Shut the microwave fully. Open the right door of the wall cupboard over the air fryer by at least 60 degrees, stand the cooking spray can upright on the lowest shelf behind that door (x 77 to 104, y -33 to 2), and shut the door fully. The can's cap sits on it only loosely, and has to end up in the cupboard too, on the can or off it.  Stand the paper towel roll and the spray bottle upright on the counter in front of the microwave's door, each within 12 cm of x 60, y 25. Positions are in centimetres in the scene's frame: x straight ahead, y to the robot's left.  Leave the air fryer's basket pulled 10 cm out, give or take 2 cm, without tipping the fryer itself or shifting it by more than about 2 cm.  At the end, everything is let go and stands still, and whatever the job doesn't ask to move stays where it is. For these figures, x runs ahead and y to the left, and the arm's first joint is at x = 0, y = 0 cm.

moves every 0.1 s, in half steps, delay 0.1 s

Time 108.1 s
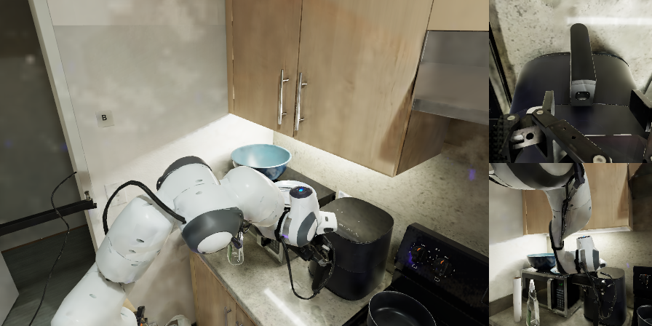C525 R570699464529593522440500580077e478585380

hold
hold
hold
hold
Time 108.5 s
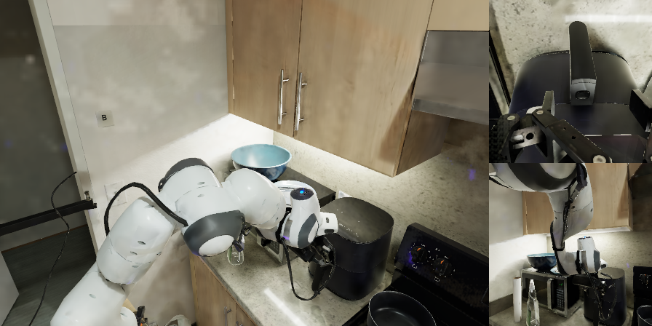C525 R571699465529593523440499580077e479586379

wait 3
R505520502
R514540507
R520562511
R527574517
R531580522
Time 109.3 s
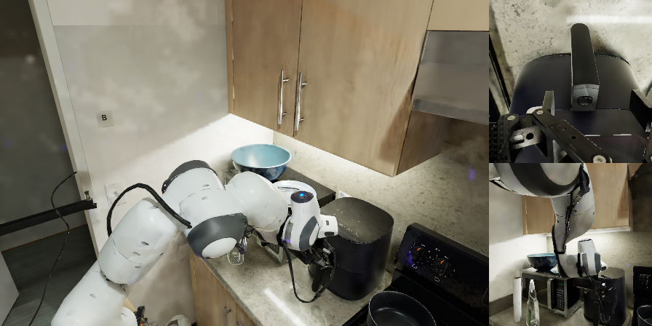C525 R572705465529593522440500580077e481589380

R532580526
R531566522
R526552520
R521534515
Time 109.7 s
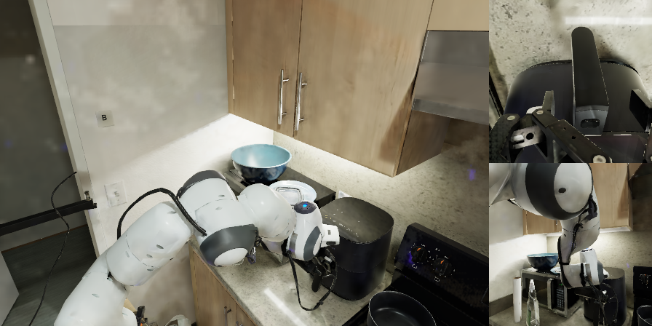C525 R575715467528593523440499580077e486596383

R517524510
R514516507
R511512506
R510510504
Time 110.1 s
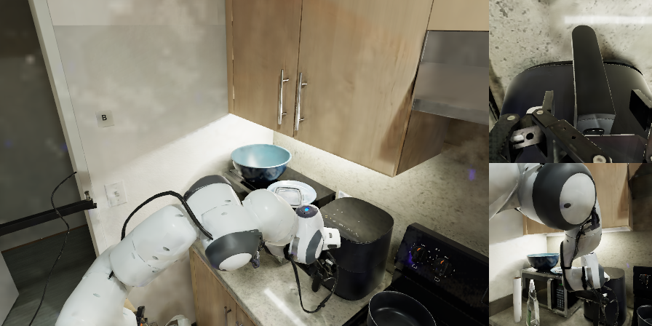C525 R576718468528593523440498580077e488599384

R508508503
R508508503497500499460
R505508502497500499460
R505508502497500499460
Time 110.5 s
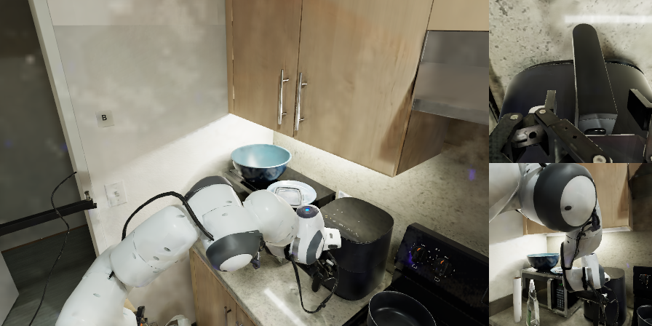C525 R577718468529593523440499580064e489599384

R503506503497500499460
R502504504499500498460
R501502502500500500460
R502500499500500500463
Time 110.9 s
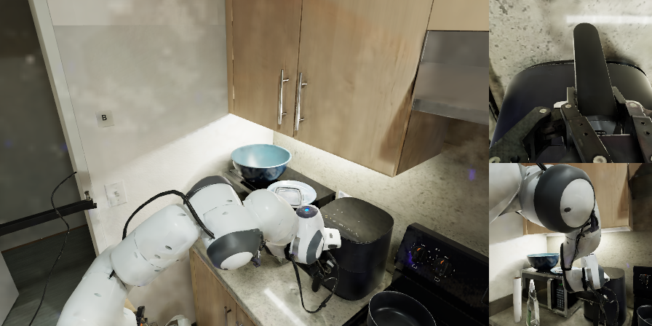C525 R577719469529593522440500580034e489600385

R500500500500500500466
R500500500500500500466
R500500500500500500466
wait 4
R493500494
R485500489
R468500476
R452500463
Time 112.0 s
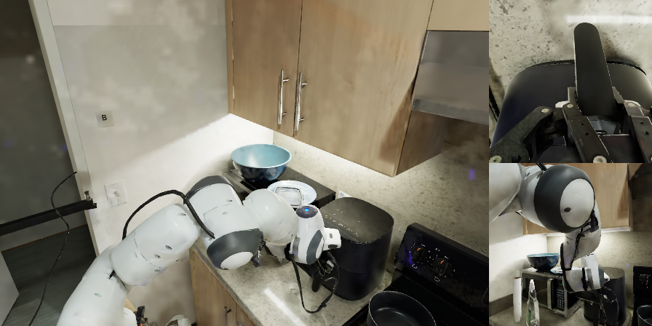C525 R577719469530593522440500580034e488599385

R434502450e474456470
R416502438e467444466
R408502430
R408502430496500506490
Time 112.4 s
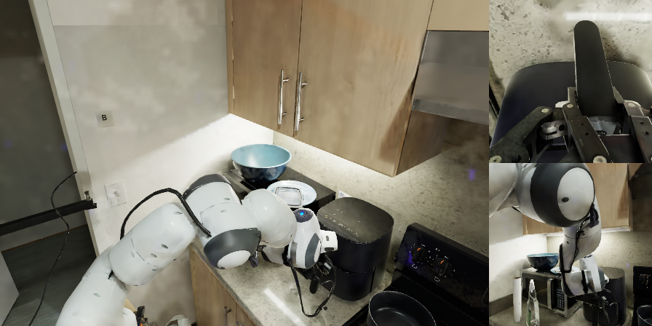C525 R572719465531592524440500580034e487596383

R415502436496500506490
R430502447496500506490
R437502453495500504490
R443500457495500504490
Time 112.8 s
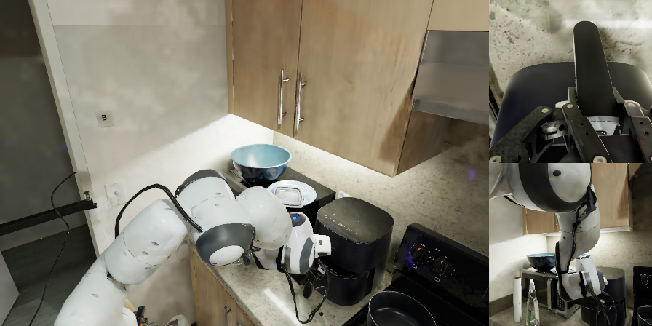C525 R566719460531592524440499580034e484592381

R444500458
R446500458
R446500459
R446500459
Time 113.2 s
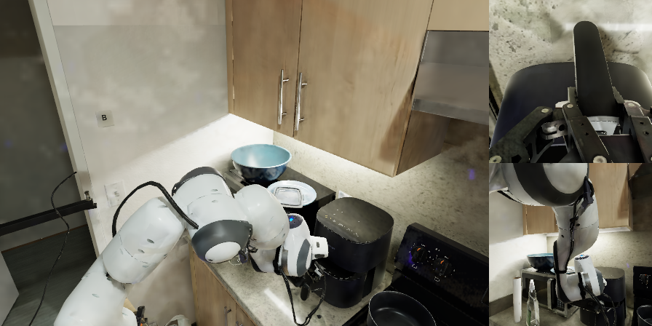C525 R564719459531592524440499580034e483591381

R449500461
R452500463
R458500467
R462500470
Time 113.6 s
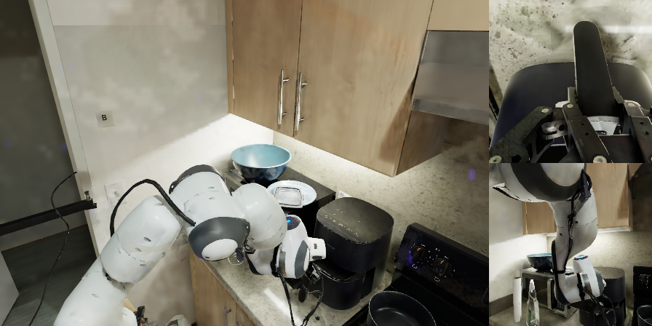C525 R562719457530592524440499580034e482590381

R465500473
R465500473
R466500475
R468500476
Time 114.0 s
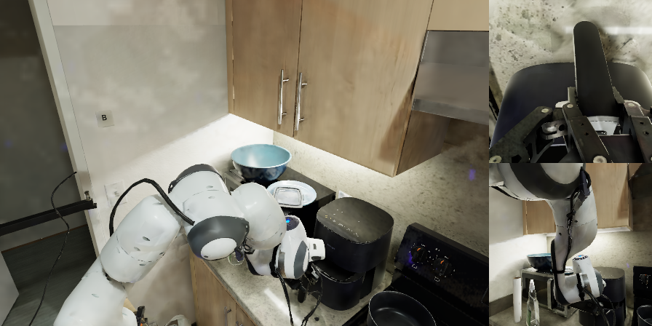C525 R560720456530592524440499580034e481589380

R475500482
R484500487
R493500494
hold
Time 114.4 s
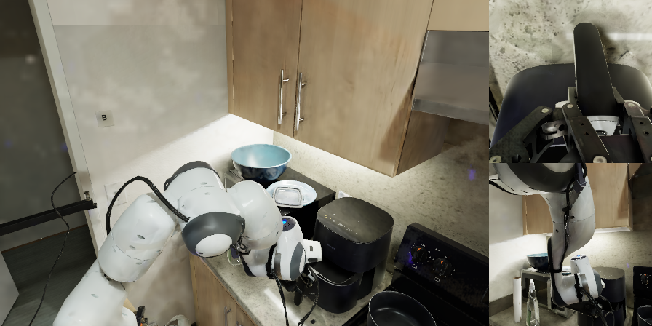C525 R557720453529593522440499580034e479587380

R505498502
R506498504
R506498504
R506498504
R506498504
R506498504
R507498506
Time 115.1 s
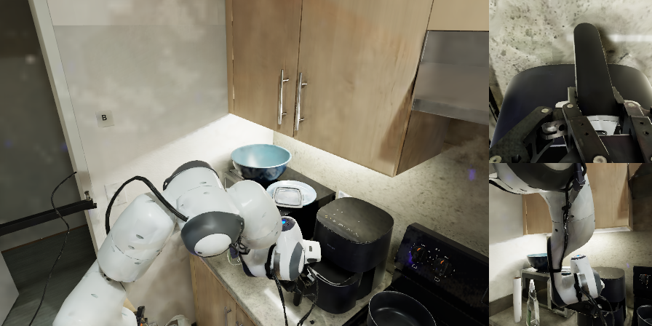C525 R556720453529593522440500580034e479586380

R507498506
R509498505502500499534
R507498506502500499534
R509498505502500499534
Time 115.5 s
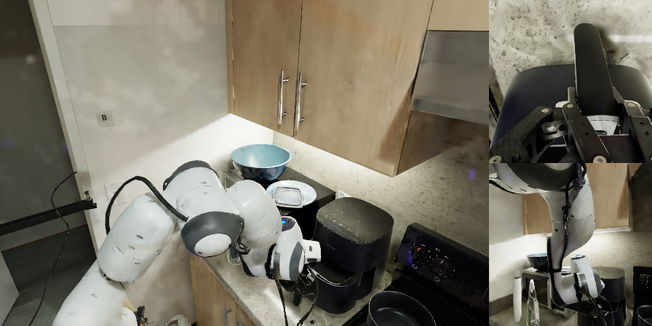C525 R557719453529593522440500580042e479586379

R506500504502500499525
R503504501500500500517
R500506500500500500508
R500506500
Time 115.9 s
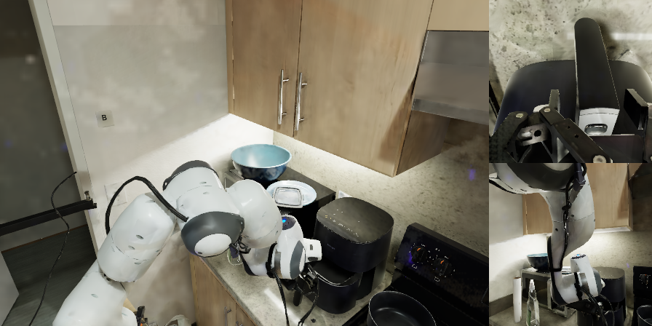C525 R557719454529593522440500580068e479586379

R500506500
R500506500
R500506500
R501506502
R499504503
R500502504
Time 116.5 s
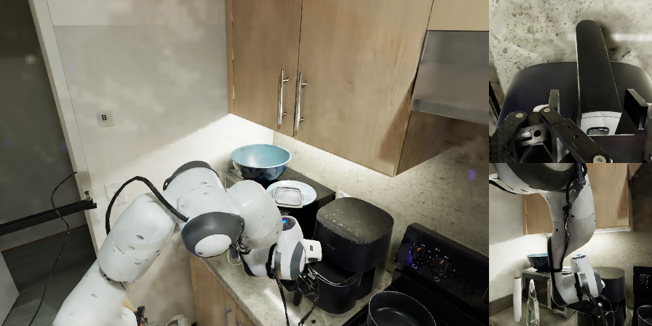C525 R557720453529593522440500580068e479586379

R487454495
R476408484
R472362479502500499510
R468338464496498500510
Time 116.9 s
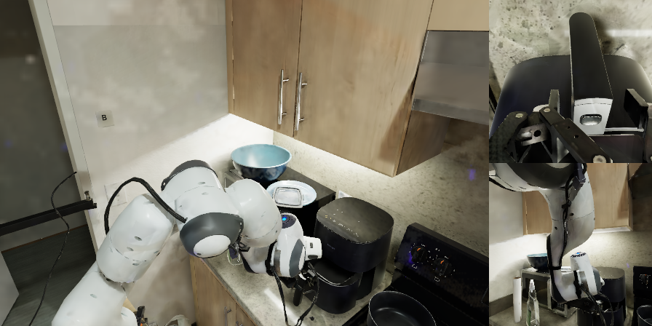C525 R558711456529592526441497581070e475583377

R465332458491498499518
R463338459489496500511
R463394463487496501510e400436488
R466448464487496501500e432460498
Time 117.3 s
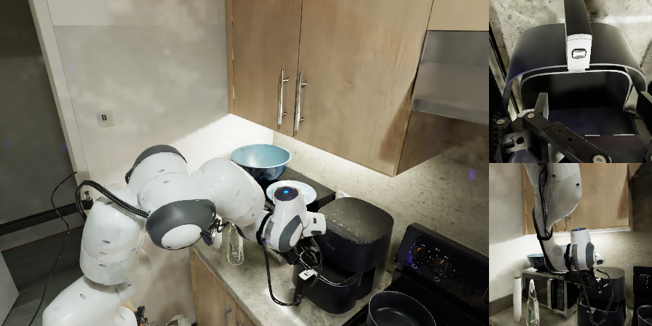C525 R557685455530592526442496581088e464573371

R470492469490496502500
R475510476493496503500
R480510478494496502500
R484504483494496502500
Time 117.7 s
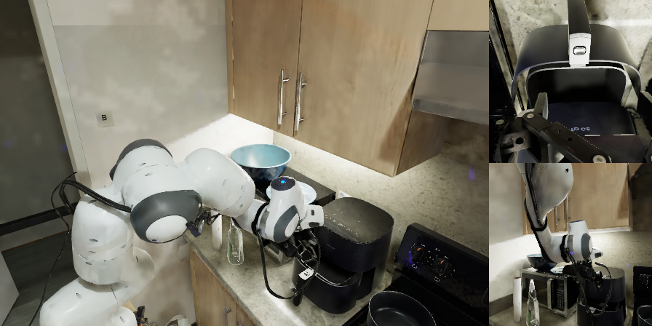C525 R555684453530592524441498581088e459570370

R488500486
R493496488
R495496493
R498496496
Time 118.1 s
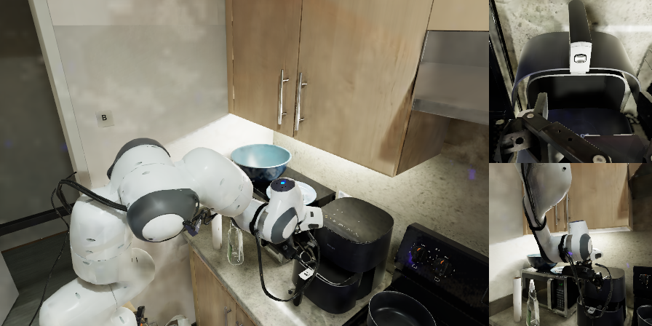C525 R553684451529593523440499580088e457570370

hold
hold
hold
hold
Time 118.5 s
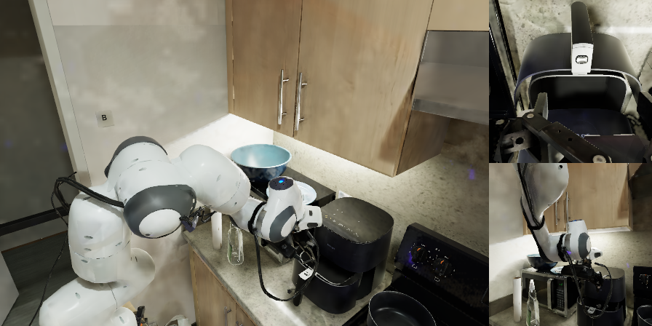C525 R553684450529593521440500580088e456569371

hold
hold
hold
hold
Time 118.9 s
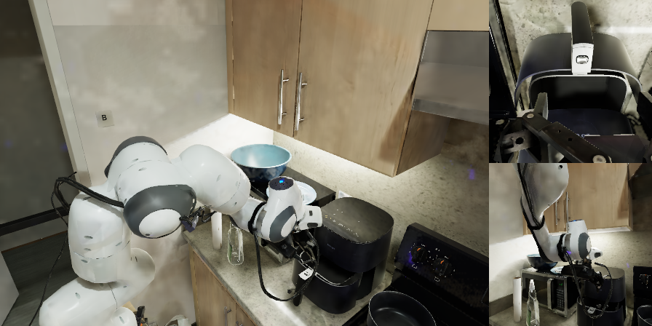C525 R553684450529593521440500580088e456569371

hold
hold
hold
hold
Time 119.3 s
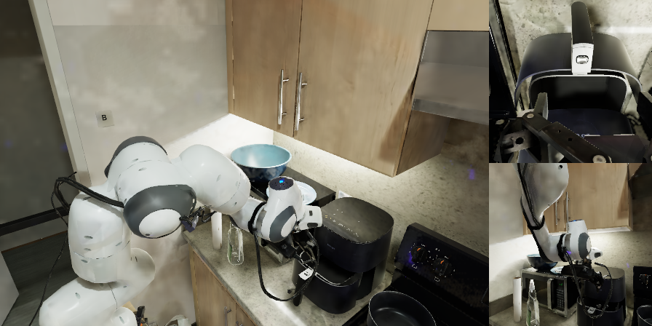C525 R553684450529593521440500580088e456569371

hold
hold
hold
hold
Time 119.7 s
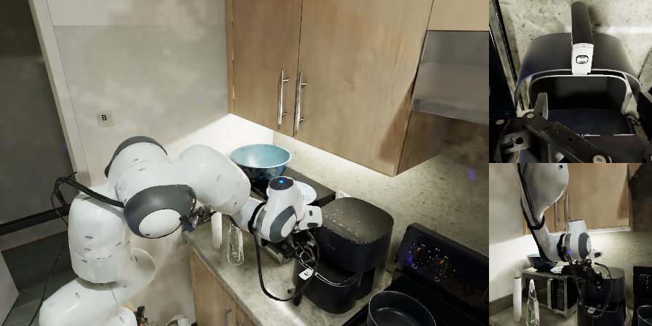C525 R553684450529593521440500580088e456569371

done
